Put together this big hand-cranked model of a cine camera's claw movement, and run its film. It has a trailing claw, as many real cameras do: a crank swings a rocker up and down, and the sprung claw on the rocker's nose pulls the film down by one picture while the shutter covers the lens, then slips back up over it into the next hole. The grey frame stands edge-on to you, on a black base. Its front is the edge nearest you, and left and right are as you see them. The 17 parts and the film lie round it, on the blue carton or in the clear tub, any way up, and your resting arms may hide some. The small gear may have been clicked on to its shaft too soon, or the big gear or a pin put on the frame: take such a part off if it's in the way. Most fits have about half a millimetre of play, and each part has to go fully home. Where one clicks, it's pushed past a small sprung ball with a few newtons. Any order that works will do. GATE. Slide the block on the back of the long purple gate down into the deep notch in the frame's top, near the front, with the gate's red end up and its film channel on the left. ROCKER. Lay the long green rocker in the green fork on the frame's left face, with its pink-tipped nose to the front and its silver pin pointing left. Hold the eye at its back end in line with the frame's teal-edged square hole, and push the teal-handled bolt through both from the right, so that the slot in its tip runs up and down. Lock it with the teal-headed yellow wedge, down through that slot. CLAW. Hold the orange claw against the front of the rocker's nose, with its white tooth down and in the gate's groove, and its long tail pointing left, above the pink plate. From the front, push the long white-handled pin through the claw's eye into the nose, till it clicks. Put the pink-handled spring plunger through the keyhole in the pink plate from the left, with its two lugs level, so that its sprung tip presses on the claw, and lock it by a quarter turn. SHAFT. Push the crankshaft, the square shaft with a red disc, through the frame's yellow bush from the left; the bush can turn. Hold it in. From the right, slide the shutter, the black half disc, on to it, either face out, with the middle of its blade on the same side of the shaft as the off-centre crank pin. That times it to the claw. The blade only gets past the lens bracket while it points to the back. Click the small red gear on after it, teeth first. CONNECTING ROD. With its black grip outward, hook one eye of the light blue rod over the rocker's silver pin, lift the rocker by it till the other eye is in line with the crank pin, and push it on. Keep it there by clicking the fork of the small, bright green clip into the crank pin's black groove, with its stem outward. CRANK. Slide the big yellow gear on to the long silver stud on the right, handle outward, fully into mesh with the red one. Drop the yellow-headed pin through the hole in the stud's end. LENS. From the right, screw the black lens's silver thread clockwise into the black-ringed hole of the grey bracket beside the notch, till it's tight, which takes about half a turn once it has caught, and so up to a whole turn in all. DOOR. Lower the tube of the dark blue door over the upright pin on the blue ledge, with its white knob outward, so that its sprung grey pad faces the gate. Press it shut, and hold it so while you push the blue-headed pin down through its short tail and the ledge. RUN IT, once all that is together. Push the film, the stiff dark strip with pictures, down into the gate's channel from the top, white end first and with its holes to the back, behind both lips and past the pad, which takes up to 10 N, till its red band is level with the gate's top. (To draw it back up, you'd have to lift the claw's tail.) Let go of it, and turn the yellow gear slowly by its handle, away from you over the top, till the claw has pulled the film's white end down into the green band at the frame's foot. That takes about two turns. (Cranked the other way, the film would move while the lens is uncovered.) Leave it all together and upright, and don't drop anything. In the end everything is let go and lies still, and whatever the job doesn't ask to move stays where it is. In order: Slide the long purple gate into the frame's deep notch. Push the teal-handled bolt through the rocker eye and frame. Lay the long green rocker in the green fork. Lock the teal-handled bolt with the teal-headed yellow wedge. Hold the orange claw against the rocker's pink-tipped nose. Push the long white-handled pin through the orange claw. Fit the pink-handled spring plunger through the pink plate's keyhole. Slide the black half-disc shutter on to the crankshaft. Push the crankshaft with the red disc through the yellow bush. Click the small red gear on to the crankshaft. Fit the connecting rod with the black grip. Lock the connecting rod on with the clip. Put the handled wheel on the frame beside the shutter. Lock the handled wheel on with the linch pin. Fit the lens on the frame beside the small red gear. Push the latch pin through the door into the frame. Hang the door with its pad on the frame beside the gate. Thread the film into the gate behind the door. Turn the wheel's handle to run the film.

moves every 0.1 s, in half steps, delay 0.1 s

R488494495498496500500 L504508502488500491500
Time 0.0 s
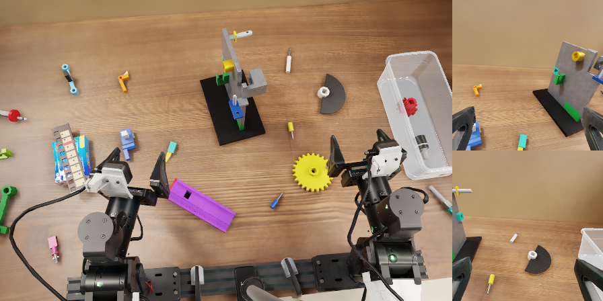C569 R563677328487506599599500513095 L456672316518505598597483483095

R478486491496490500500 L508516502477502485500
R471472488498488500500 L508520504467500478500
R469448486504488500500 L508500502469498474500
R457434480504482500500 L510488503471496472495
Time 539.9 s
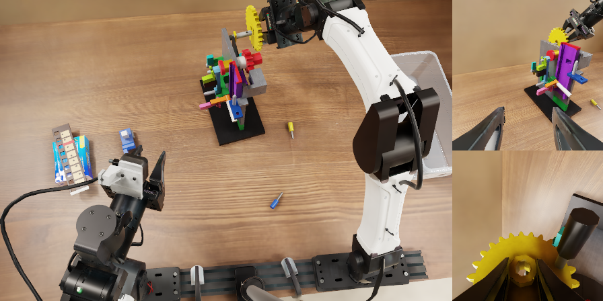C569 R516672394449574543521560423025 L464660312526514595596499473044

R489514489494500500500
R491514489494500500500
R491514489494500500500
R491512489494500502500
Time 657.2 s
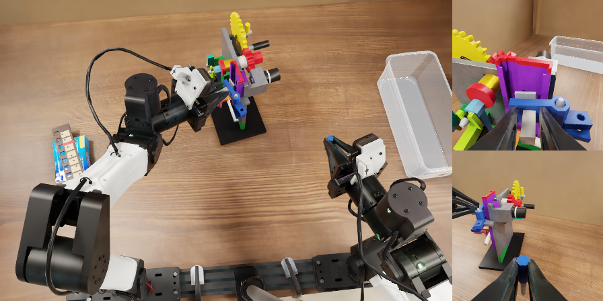C569 R545664319460516590592502540010 L497670350582521554555501416021

L496504502498500500500
L496504502
L496504500
L496506500498500502500
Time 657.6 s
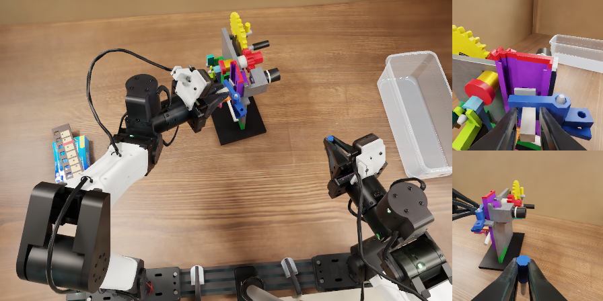C569 R545664319460516590592502540010 L497671350582522553555500416021

L496504502
L496502502
L496504502
L496506502498500502500
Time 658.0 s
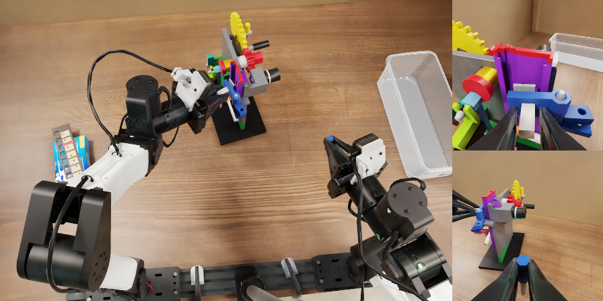C569 R545664319460516590592502540010 L497672350582523553555499416021

L496506502
L496502502
L496500502
L496498502
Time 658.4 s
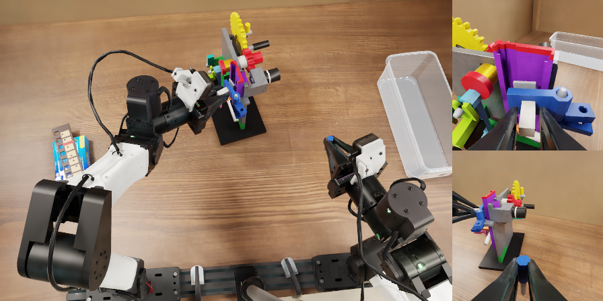C569 R545664319460516590592502540010 L497673350581523553555499416021

L496500502
L496496502
L496496504
L498494502
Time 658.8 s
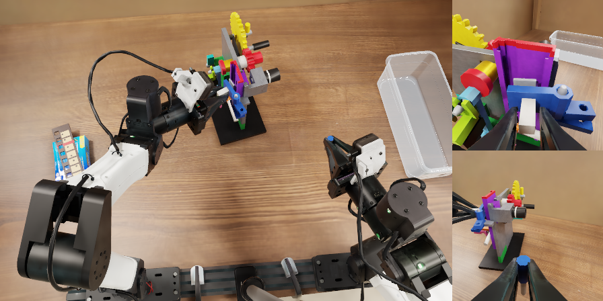C569 R545664319460516590592502540010 L497673350581524553555498417021

L500494502
L502494502
L502492502
L502494502
L502494502
L502494502
L502494502
L502494502
L500494502
L500494502
L500494500
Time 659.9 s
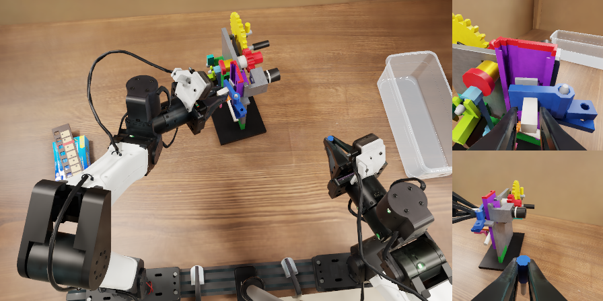C569 R545664319460516590592502540010 L497673350581524553555499417021

L500498500
hold
hold
L500498500500500500479
L500498500500500500479
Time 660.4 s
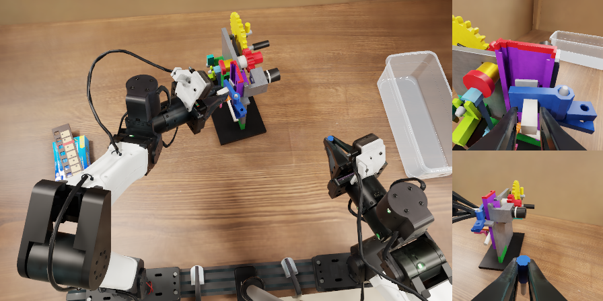C569 R545664319460516590592502540010 L497673350582524552554499416012

L500498502502498500489
L500498504502498500489
L500498504502498500489
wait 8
R473498513 L500498504502508500490
R445498525502502500491 L500498504502520498490
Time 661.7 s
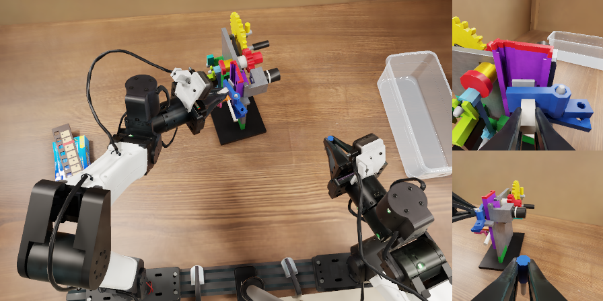C569 R544662319459514590591502541010 L497673350582524551553499415012

R452512528498506498491 L502496504502520498490
R464526536492516496491 L504494502502524498490
R462520544496520498491 L504494502502526500490
R458518540496516498491 L504494502502526500490
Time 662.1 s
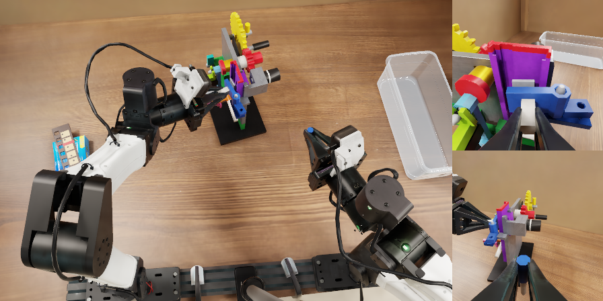C569 R532660324457511590590502543010 L497673350588523541543499410012

R456520540494518496491 L504492502504526498490
R452506542500518500491 L506492502504526498490
R454498538500516500491 L506492500504524498490
R450488539502514502491 L504492500504516498490
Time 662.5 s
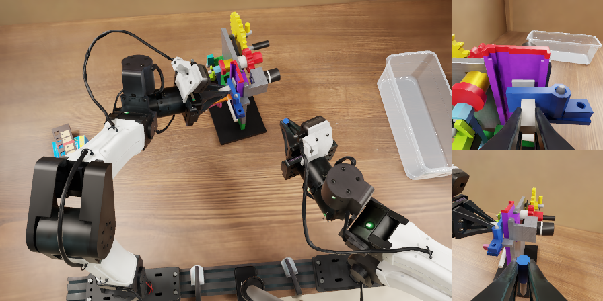C569 R522666330462515591592500539010 L497673351593523530531499405011

R444476541506514506491 L502492500504510498490
R442472539506512506491 L502494500502506498490
R448482535504510504491 L502494500
R456480530504510504491 L502494500
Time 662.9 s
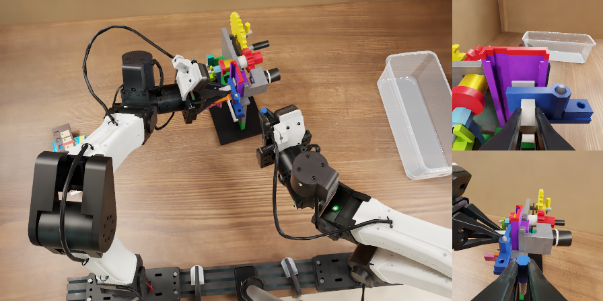C569 R513665336466513593594500535010 L497673351593522528529499404011

R461480526504508504491 L502494500
R465480520504508504491 L502494500
R473480517504506504491 L500494500
R477486513504504504491 L502494500
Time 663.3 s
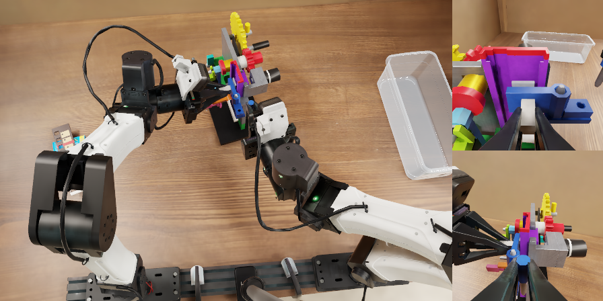C569 R508665340468513594595499532010 L497673351593522528529499404011

R479490511504504504491 L502494500
R480494509 L500494500
R478496509 L502494500
R480494509 L500494500
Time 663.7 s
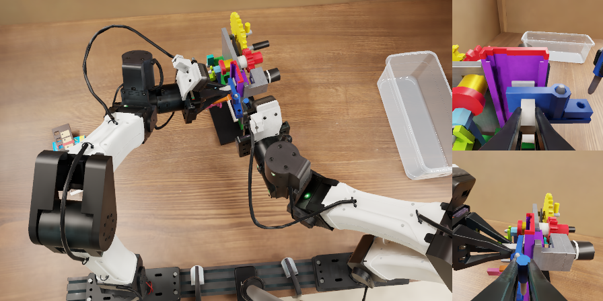C569 R506666341469512594595500531010 L497673351594522527528499404011

R480492509 L500494500
R484490505 L500494500
R486486503504502504491 L500494500
R488484501 L500494500
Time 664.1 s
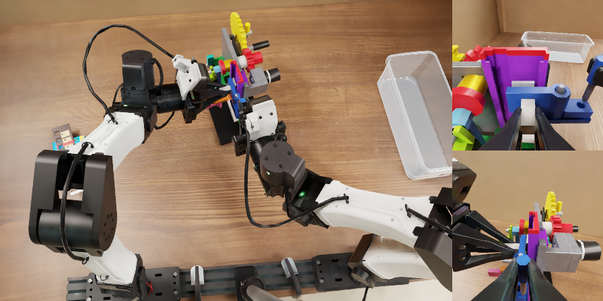C569 R505667342469511594595500531010 L498673351594522527528499404011

R490486501 L500494500
R490486503 L500494498
R490486503 L500494498
R492488502 L502494498
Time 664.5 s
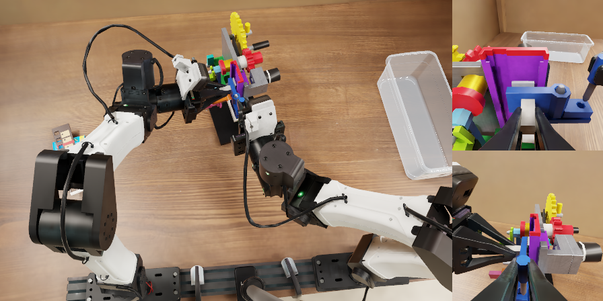C569 R504666342469511595595500531010 L498673351594522527528499404011

R496494500 L500494500
L500496498
L502494498
L502496498
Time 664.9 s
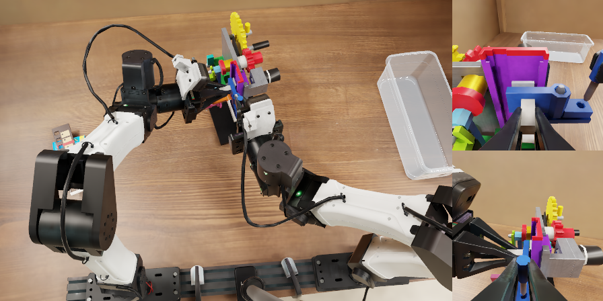C569 R503665342470510595595501530010 L498673351594522527528499404011

R500500502500504502491 L500496500
R500502502500508504491 L500496500
R502504502500508502491 L500496500
R504506500 L500496500
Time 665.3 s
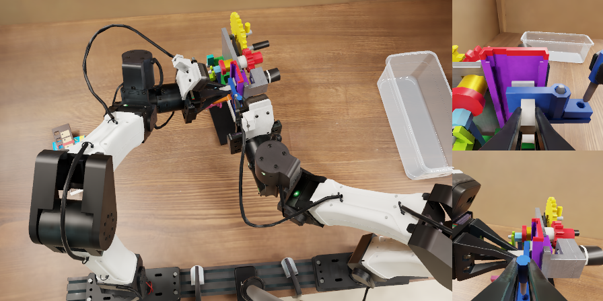C569 R503666342472509596596501528010 L497673351594522527528499404011

R504504500 L500496500
R502504500
R502506500
R502506500
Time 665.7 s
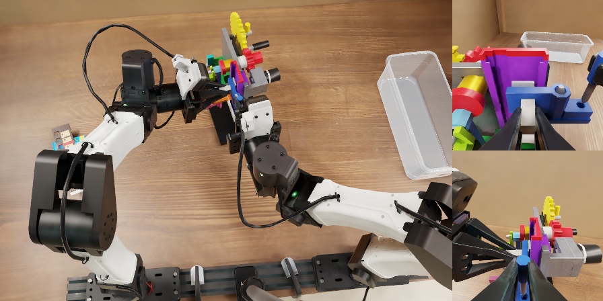C569 R503666342473509596596501527010 L497673351594522527528499404012

R502506500
R502508500
R502508500
R502508500
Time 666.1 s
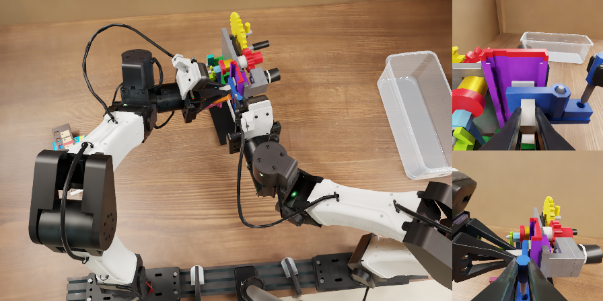C569 R503666343473509596596502526010 L497673351594522527527499404012

R502506498
R502506498
R502506498
R502506498
R502506498
R502506498
R502506498
R502506498
R502504500
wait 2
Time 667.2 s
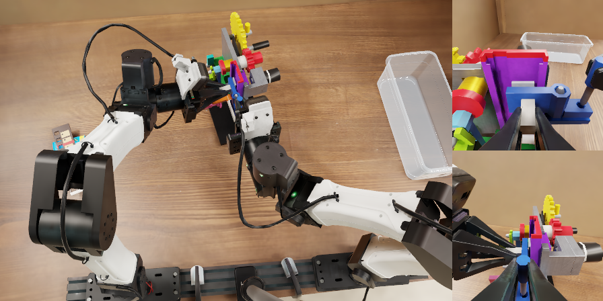C569 R503666342474509596596502526010 L497672351594522527527499404012

hold
R504502502500500500508
R508504504
R506504504
R502504502
R502504504
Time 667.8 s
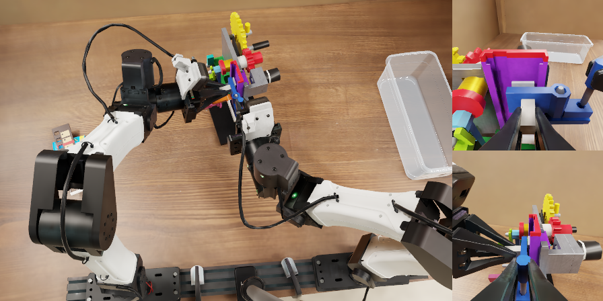C569 R504667342473509596596502526010 L497672351594522527527499404012

R500506504
R500506504
R500508504
R502508504
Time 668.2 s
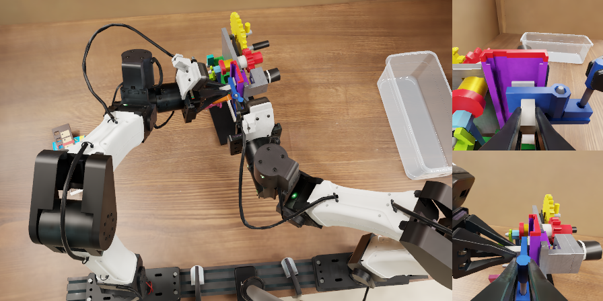C569 R504667342473509596596502526010 L497672351594522527527499404012

R502510504
R502510504
R500512504
R502512504
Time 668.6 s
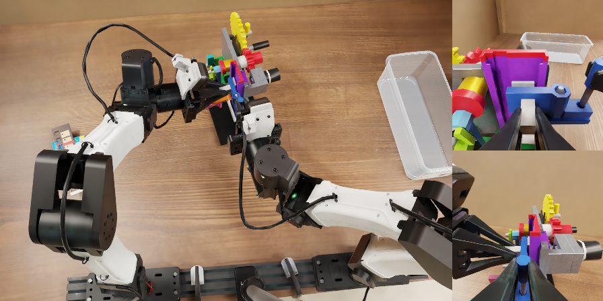C569 R504667342474508596596503526010 L497672351594522527527499404012

R502512502
R502510502
R502510502
R502510502
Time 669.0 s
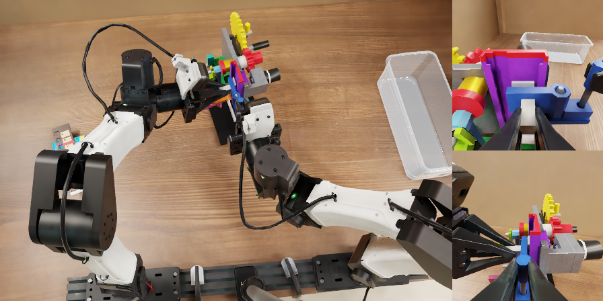C569 R504667342473508596596503527010 L497672351594522527527499404012

R500510502
R502510502
R502508502
R502506502
R502506500
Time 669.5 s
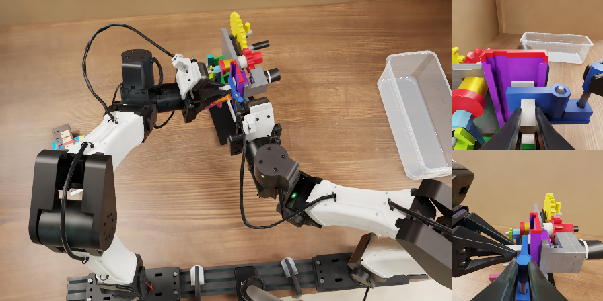C569 R503668343472508596596503527010 L497672351594522527527499404012

R502504500
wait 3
R502500502
R500500506
R500500506
R500498504
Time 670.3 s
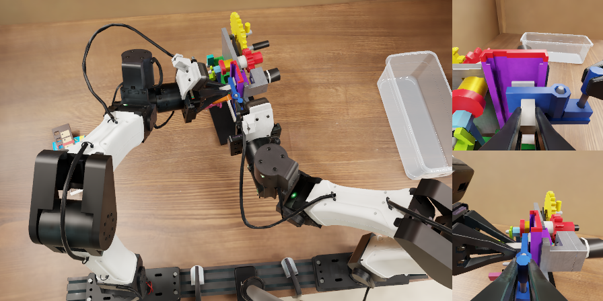C569 R503669343472510596596502528010 L497672351594522527527499404012

R498496500
R496496496
R496498496
R496500498500500500500
R500502500
R498502498
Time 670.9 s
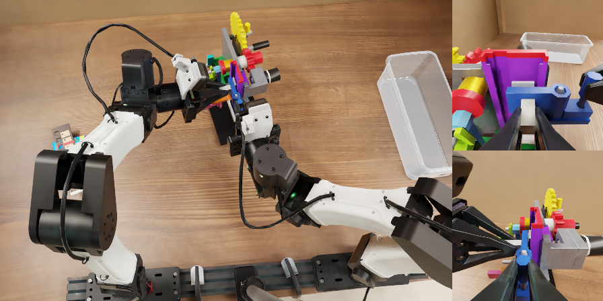C569 R503670343472510596596501528010 L497672351594522527527499404012

R498504498
R498506498
R498506498
R496508498
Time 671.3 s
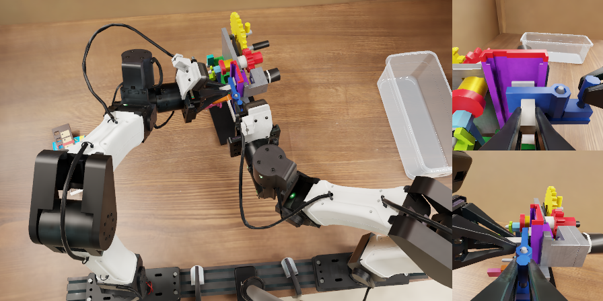C569 R503671343472510596596501528010 L497672351594522527527499404012

R496510496
R498512496
R498512498
R498514498
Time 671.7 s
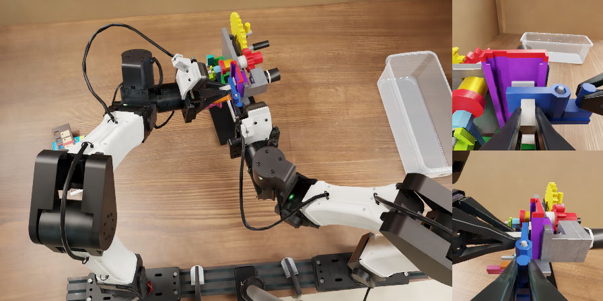C569 R503673343472510596596502528010 L497672351594522527527499404012

R498512498
R498512498
R498512498
R496512498
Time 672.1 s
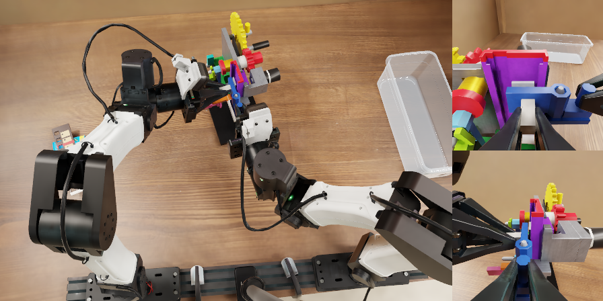C569 R503673343472509596596502528010 L498672351594522527527499404012

R496512498
R496512498
R498512498
R498512498
R500506498498500498490 L500500500500500500514
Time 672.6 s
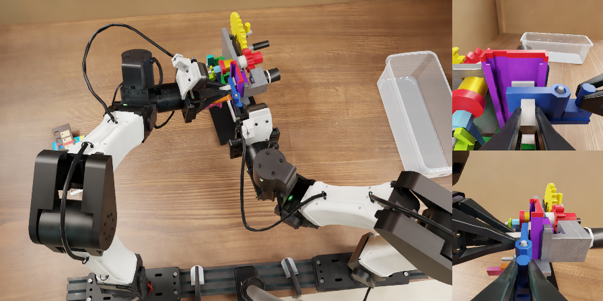C569 R503673343473508596596502527010 L498672351594522527527499404012

R500500498 L500500498500500500505
R502496500500500500491
R500492500 L500512496
R500494498 L500518498
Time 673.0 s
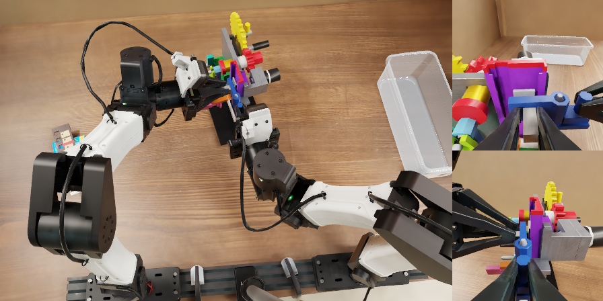C569 R503673343473509596596502527010 L498670351594521527527502404017

R498494498 L500518498
R498494498 L500516498
R498494498 L500516498
R500494498 L500516498
R500494500 L500516498
R500494500 L500516498
R500494500 L500516498
R500494498 L500514498
R500492498 L500514498
R500492500 L500512498
R502492500 L500510498
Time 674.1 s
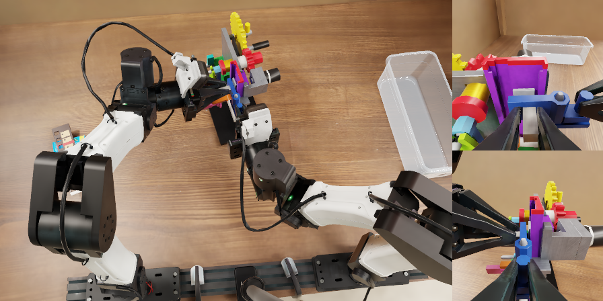C569 R503674343473509596596502527010 L498672351594521527528500404016

R502492500
R500492500
R500492498
R500492498
R500496504500500500508
R500500508
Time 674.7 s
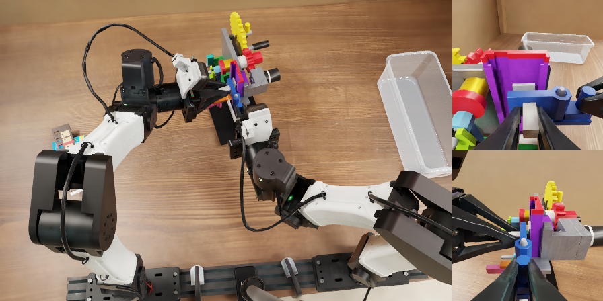C569 R503674343473509596596502527010 L498672351594522527528500404016

R498498506
R498500506
R496502502
R498508496498500498500
R498510494
R498510496
R500510498
R500510498
R500510498
R500510498
R500510498
R500510498
R502510498
R500510498
R500510498
R500506498
R500502500500500500500
R500500500500500500514 L500498500502500500511
R500502500500500500511 L500498500502500500511
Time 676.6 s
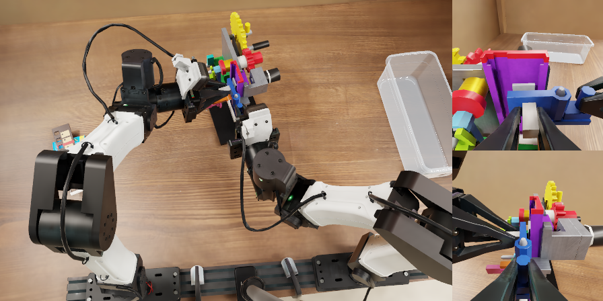C569 R504674343474509596596502526015 L498672351594522527528500404021

R496500500500498500505 L500498500500500500506
R492500498
R492500498
R492500498
R492500498
R492500498
R494500498
R494500498
R499500476
R506498454
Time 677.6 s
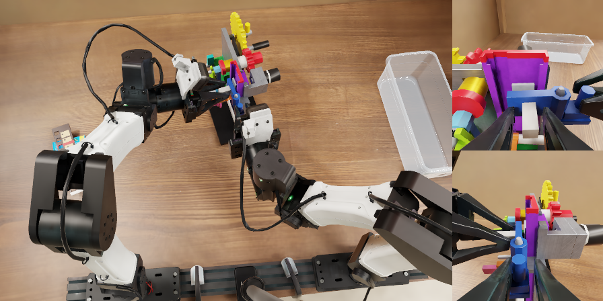C569 R504674342474510596597501526021 L498672351594522527528500404027

R527490443498496500500
R547456452504498508500
R568438465505500514508 L486496497
R577442474505500514508 L474494493
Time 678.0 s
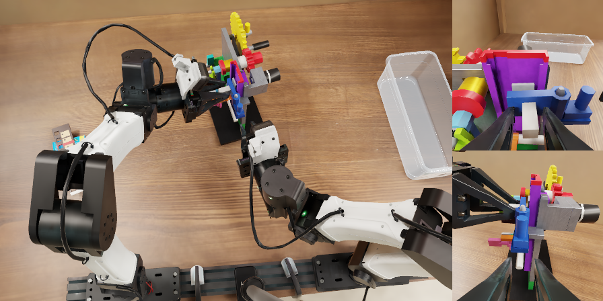C569 R510677332470516594595496531025 L497673351594522527528498404027

R565448483505500514500 L470490494
R565450485505500512506 L458484492506498502500
R569454480503496510506 L450482489504496504500
R553454485505498512500 L460480496508498502500
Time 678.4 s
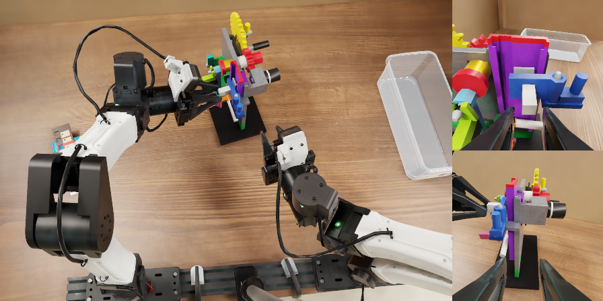C569 R522675328469519593594496533034 L491674349593525527530491405027

R551446485507496514507 L454486502504490506500
R557454481504494508507 L448496505491484512500
R547454484506496508500 L455492510497486512500
R545442482509494513505 L451492517499482516500
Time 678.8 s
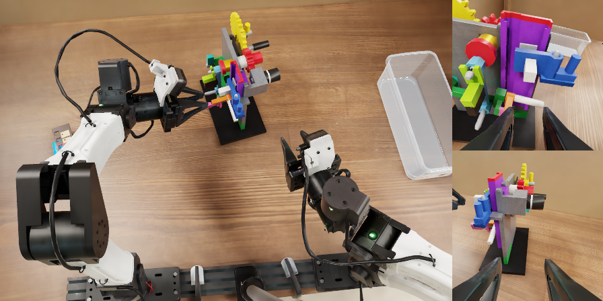C569 R532671324466518592594500534040 L484676347591530529535483408027

R555452477506492506505 L443496519495478518500
R547440482509494511500 L449494519497480516500
R539424480515490511500 L443496521495478518500
R543424474514486509500 L437502519487476521500
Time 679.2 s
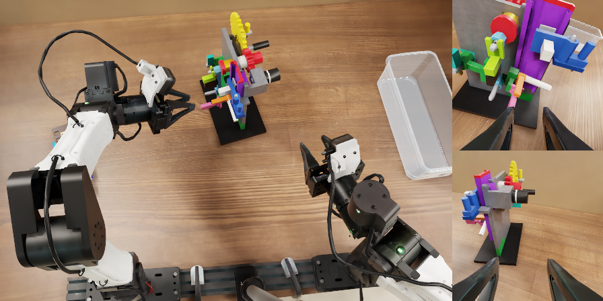C569 R541673321466524591594501535045 L477678347586538534544476414027

R533420480518488509500 L425506518483472523507
R503420482522486509500 L419508522483472525507
R485434485520484505500 L419512520481472527508
R497440490518494503500 L417514520481472527505
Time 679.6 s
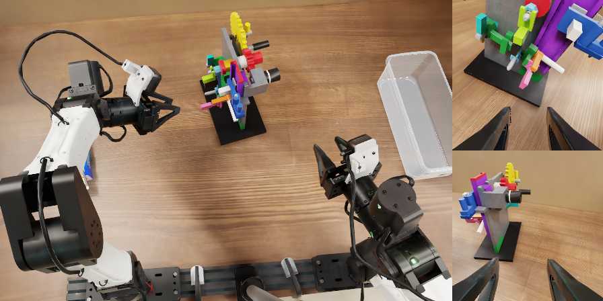C569 R545671320462523589592503539045 L467680347577552537558466426036

R502440492518498503500 L417522520477472527507
R506440494518502503500 L415528518473470527505
R506450496514502503500 L413532517471470527507
R506472500508502502500 L411534515469468524505
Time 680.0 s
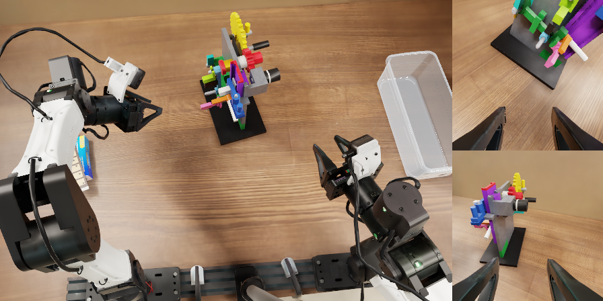C569 R545665319460518590591502541045 L456683348566565538571463441044

R506488502 L411534515467468524507
R504494500 L411534511465468524505
R502494500 L411534511465468524507
R500496500 L409534511467466524505
